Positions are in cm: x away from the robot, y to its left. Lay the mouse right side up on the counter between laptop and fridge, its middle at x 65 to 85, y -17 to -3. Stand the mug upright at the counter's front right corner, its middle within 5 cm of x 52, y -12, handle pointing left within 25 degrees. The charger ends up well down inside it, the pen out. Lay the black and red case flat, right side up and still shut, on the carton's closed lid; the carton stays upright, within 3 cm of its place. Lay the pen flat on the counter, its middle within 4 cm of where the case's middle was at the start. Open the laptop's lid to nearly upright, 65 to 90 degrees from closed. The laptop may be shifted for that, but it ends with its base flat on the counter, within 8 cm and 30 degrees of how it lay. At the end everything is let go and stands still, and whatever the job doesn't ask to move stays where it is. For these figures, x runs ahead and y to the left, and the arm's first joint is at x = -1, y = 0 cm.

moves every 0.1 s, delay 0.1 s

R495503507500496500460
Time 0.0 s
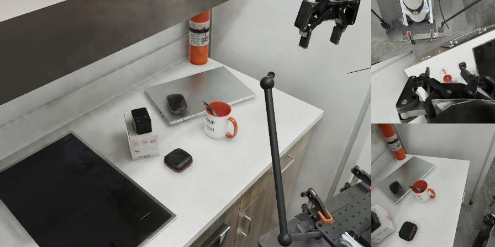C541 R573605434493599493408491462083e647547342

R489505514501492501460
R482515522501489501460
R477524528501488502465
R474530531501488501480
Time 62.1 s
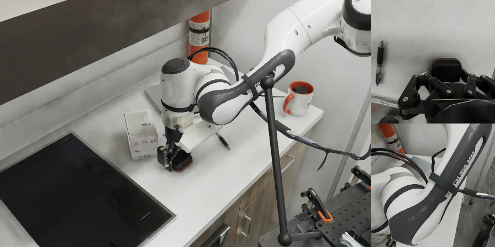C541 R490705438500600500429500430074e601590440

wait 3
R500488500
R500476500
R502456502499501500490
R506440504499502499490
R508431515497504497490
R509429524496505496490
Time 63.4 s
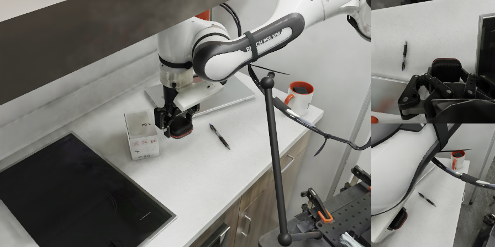C541 R490677446501600497421499439074e604581436

R450495519499503498490
R448503518499503498490
R448509519498503499490
R452513521498503500490
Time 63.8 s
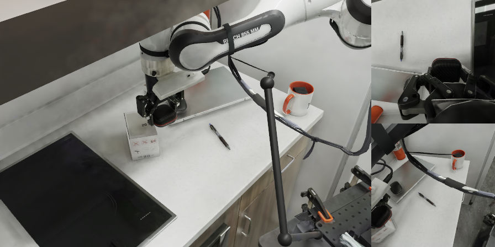C541 R478672452502600500418502443074e594584433

R458515521498502500490
R468521520499502500490
R476524519499502500490
R482525518
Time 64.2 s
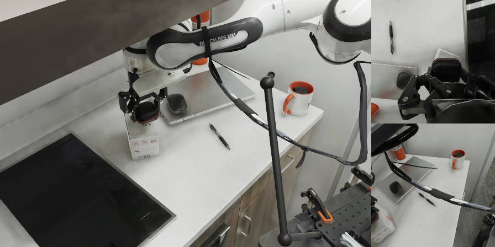C541 R465673456499600500416499446074e582592429

R487524517500501499490
R491523515
R495523511
R498524509
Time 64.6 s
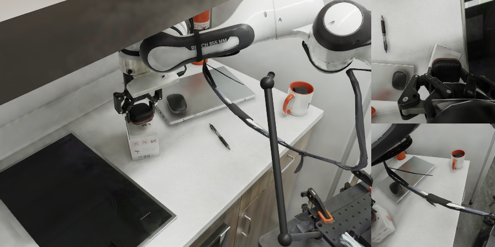C541 R462676458498600499415498448074e579596428

R500524509501498498490
R500525509501498498490
R499523509
R498520508
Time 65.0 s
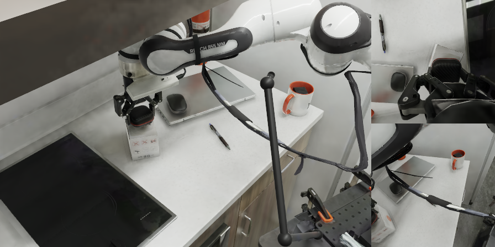C541 R462678458499600499415498448074e579598428

R498517508
R497516508
R497515508
R497514506
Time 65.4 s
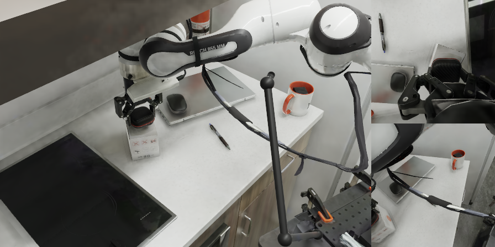C541 R462680459500600499415499447074e578599428

R498511504
R499505502
hold
R502502499
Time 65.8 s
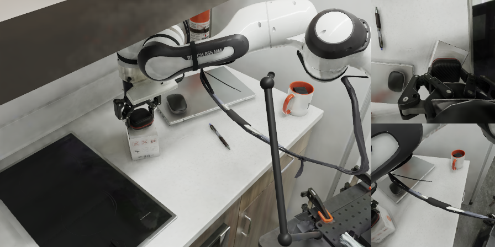C541 R461683460499600500416499446074e577601428

R502501499
R502501499
R502501499
R502501499
R502501499
R502501499
R502501499
R502501499
R502501499500500500514
R502501499500500500510
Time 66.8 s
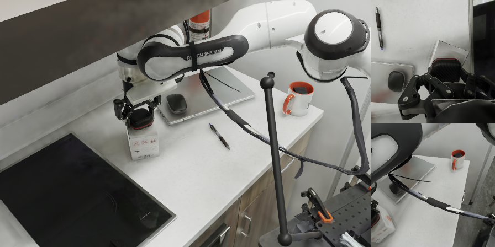C541 R461683460500600500416500446074e577602428

R502500499500500500510
R501499499500500500508
R499482500
R498464501
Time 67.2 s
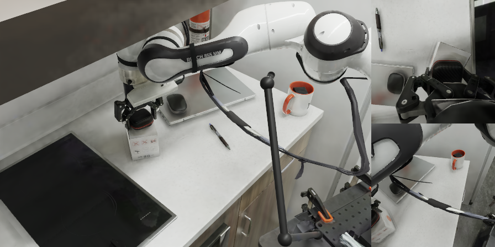C541 R462684460501600499416500446083e577602428

R513452498504501501500
R527444497508502501500
R543456497509503500500
R556473497510504499500
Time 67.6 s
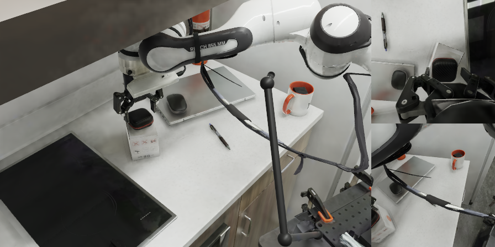C541 R464673459499600500415499447083e582596430

R562490497510504499500
R548500497508503500500
R547507497507503500500
R546510499506503501500
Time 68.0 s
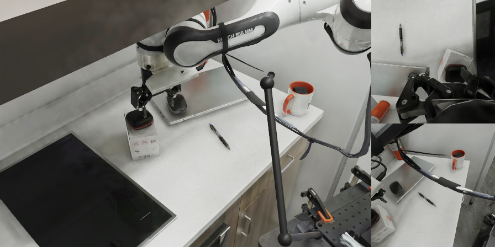C541 R478671458500600505415503448083e595585434

R548511500506504501500
R539506501506504501500
R541507503505504501460
R543508504506505502460
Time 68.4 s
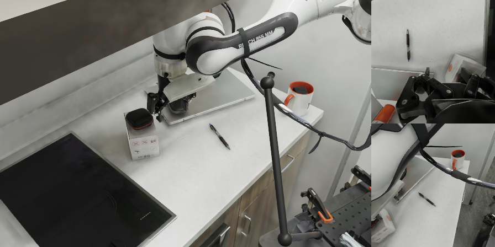C541 R488675458500600507414503449083e604581436

R548511505506505502460
R540507504505505502473
R543509504505505502487
R545510505505505502500
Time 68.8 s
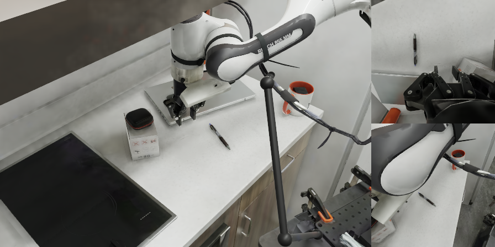C541 R498679459498600508413502450042e613577437

R549513506506506503500
R541509505505506502500
R543509506505506502500
R541508506506506502500
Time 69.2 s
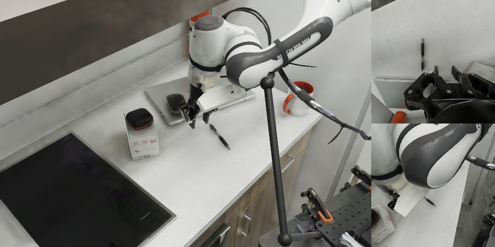C541 R508684460495599510412500452040e621574437

R540508506506506502500
R539508505506507502500
R532504504505506501500
R526505505505506500500
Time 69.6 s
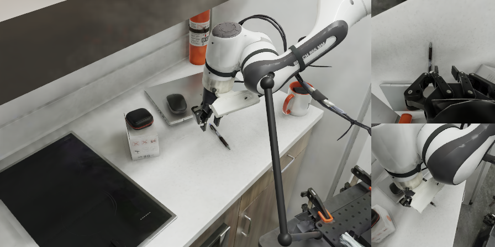C541 R516687461492599512411499454040e627572436

R522505506505505500500
R518506506505506500500
R518506507505506500500
R518507508505506500500
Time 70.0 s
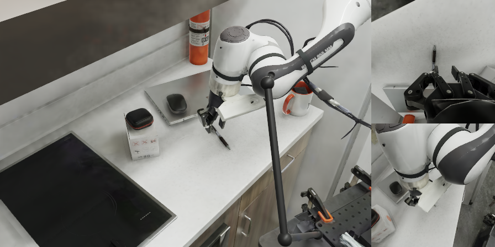C541 R519690460491599514410498456040e630571436

R518507509505505500500
R519506509505505500500
R518505509505505500500
R517503508504505500500
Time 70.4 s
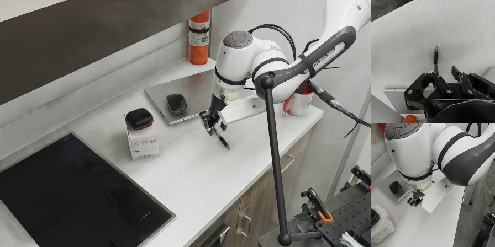C541 R521692461491598515410498456040e630571436

R515501508504505500500
R514499508504505500500
R513498508504505500500
R513498507504504499500
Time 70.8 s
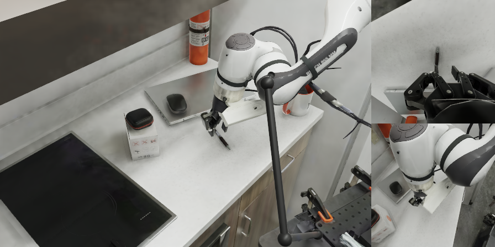C541 R522693461490598516410498457040e631571435

R513498507504504499500
R512497507504504499500
R509495507503503499500
R506494507503501499500
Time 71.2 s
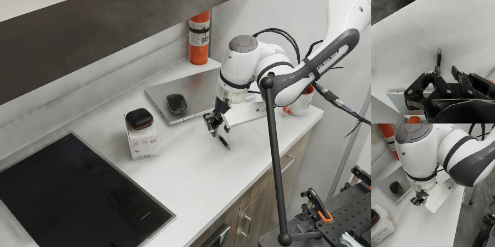C541 R524694462491598517408498460040e630569434

R502495505
R500497502
hold
R498501498
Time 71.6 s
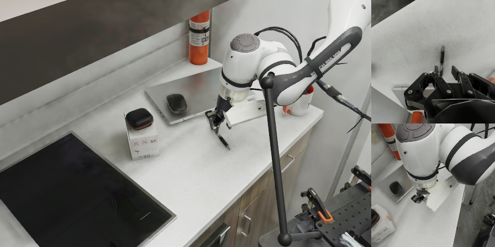C541 R525692463492597521408501460040e630567431

R498502497
R498502497
R498502497
R498502498
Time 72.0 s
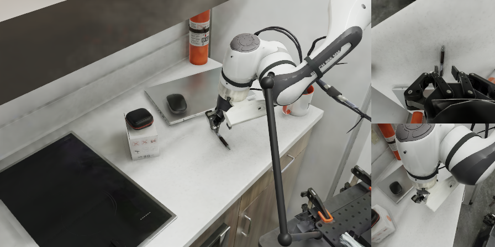C541 R525692463492598520408500460040e630566431

R498502498
R498502498
R498502499
R498510502
R498517505
R497518507
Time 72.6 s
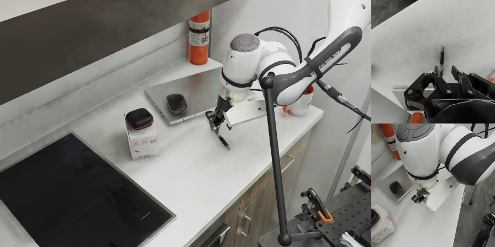C541 R526693463492598519408500461040e629567432

R495519509
R493516511
R493515511502497501500
R493513511502497501500
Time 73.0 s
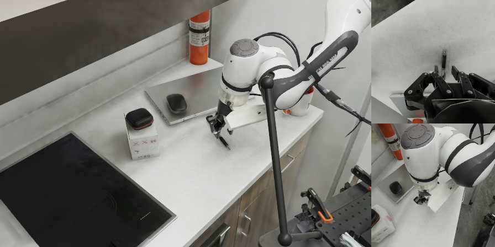C541 R526698463492598517408499461040e629570434

R493512511503498501500
R493511510503498501500
R493511510503498500500
R493510509503499500500
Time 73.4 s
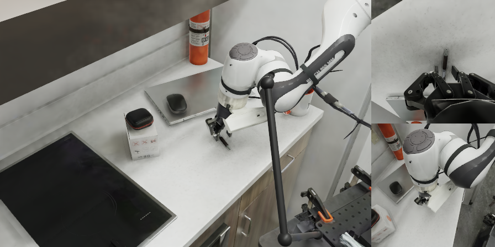C541 R526702464492598517408499460040e628572436

R494507509503499501500
R494504508503499501500
R495502508503499501500
R495502508503499501500
